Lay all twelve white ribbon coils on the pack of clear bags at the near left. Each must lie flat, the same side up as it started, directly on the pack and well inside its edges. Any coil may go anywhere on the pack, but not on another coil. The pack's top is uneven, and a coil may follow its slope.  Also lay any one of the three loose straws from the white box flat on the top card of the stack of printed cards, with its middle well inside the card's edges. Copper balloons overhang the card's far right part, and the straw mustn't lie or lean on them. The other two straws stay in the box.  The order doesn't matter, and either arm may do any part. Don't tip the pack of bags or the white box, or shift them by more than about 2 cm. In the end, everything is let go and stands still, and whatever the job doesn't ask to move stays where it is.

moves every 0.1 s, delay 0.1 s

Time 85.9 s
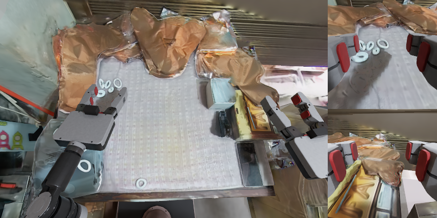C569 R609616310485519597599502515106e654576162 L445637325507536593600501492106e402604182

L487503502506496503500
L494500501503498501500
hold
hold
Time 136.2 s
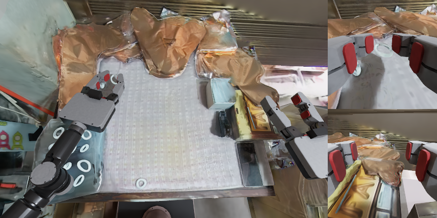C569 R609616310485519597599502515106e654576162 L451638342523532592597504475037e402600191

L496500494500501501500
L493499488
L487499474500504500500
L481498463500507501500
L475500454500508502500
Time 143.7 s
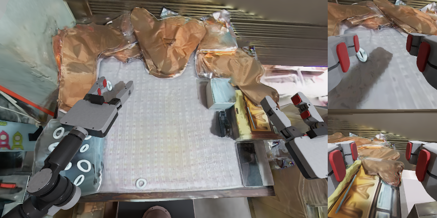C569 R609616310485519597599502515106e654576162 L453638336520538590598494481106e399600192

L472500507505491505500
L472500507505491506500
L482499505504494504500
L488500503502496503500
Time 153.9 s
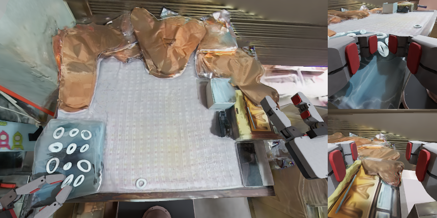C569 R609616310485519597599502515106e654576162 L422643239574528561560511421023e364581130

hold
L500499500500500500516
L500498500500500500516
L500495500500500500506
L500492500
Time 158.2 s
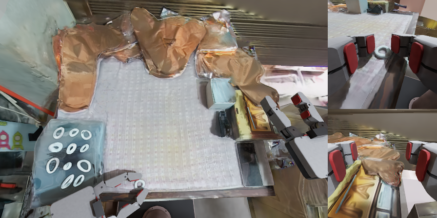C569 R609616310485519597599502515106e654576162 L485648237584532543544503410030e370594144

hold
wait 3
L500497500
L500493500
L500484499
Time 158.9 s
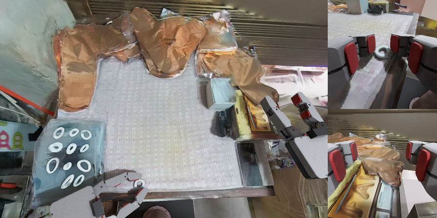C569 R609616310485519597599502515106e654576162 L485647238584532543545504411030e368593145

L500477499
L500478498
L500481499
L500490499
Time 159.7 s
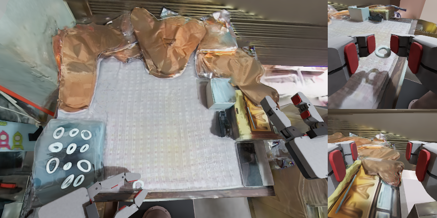C569 R609616310485519597599502515106e654576162 L485637238584532543544504411030e362590146

hold
L493500500500499500500
L486500501
L470500502500496501500
L457499503501494501500
L447500502501493502500
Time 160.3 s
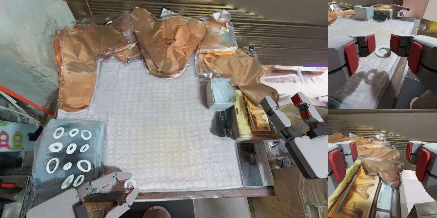C569 R609616310485519597599502515106e654576162 L473637238582532548549505413030e361585139

L442500504501492502500
L441500504501492502500
L440501504501491502500
L440501504501491502500
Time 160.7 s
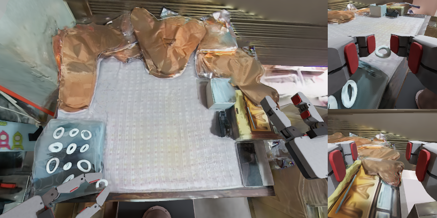C569 R609616310485519597599502515106e654576162 L449636239575533558558508419030e362577127

L440502504501492503500e498479485
L440502504501492503500e495481490
L441503503501492502500
L445503503501493502500
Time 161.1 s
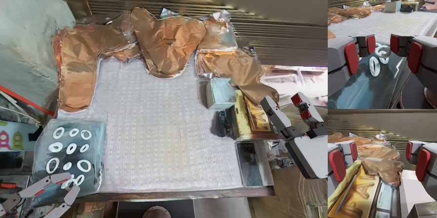C569 R609616310485519597599502515106e654576162 L424636240566534566567512427030e363570121

L449502504501493502500
L465505503501495502500
L480508501
L492509500
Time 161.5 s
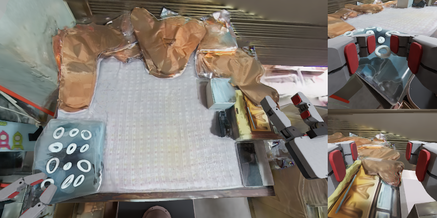C569 R609616310485519597599502515106e654576162 L409639239561535571572513432030e363568120

L498510501
L500506501
hold
hold
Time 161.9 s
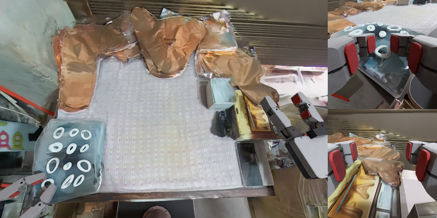C569 R609616310485519597599502515106e654576162 L408641239561536571572514432030e363570121

hold
L500499500500499500518
L500498500500499500518
L500494500500500500505
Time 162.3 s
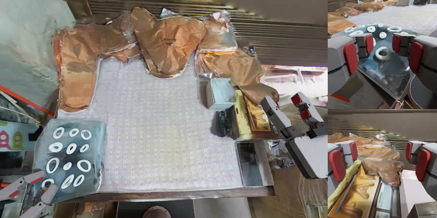C569 R609616310485519597599502515106e654576162 L408640240561535572572514432049e363569120

L500490499
L500477499500500500540
L499467499500500500540
L487466499496500500535
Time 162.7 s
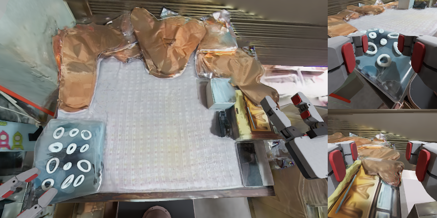C569 R609616310485519597599502515106e654576162 L408631240561535571572514432085e362563118

L475469499493499501521
L469470499492500502507
L466471499491500501500
L475480499493500501500
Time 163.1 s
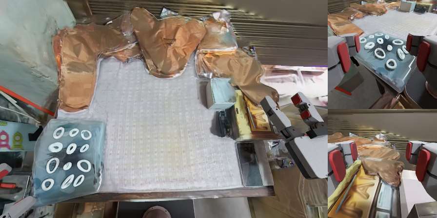C569 R609616310485519597599502515106e654576162 L395618239560543567573505432106e356552118

L484488499496500501500
L493495500
L498499500
hold
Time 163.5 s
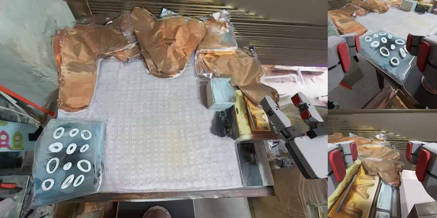C569 R609616310485519597599502515106e654576162 L391615239560546566573503432106e353546120

hold
hold
hold
hold
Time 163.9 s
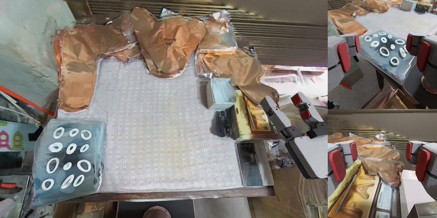C569 R609616310485519597599502515106e654576162 L391615239560546566573503432106e353546120

hold
hold
hold
hold
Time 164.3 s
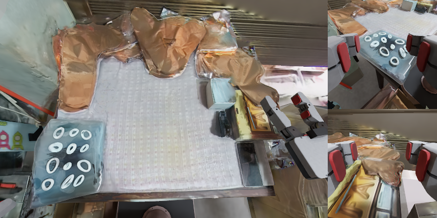C569 R609616310485519597599502515106e654576162 L391615239560546566573503432106e353546120

hold
hold
hold
hold
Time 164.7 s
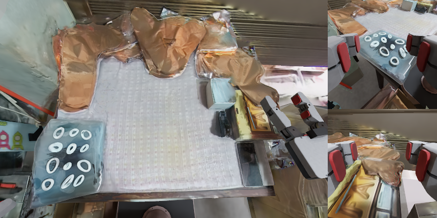C569 R609616310485519597599502515106e654576162 L391615239560546566573503432106e353546120

done
